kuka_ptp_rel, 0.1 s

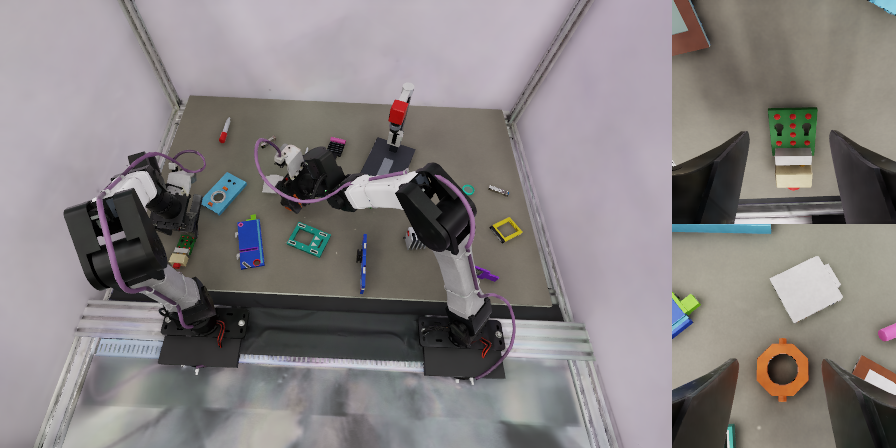R joints 48 122 78 12 -11 -9, 354 135 59, 39 75 -53, 89 -47 0, 67. L joints 25 85 48 -39 7 29, 229 413 39, 24 -1 -97, -7 -100 -1, 67. Camera -192 -1 869, 49 1 -87, 4 -100 2

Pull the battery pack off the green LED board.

R: GRIP(67.4)
L: PTP_REL {A1 -0.05, A2 0.39, A3 -0.40, A4 0.74, A5 -0.01, A6 -0.06}
L: GRIP(66.4)
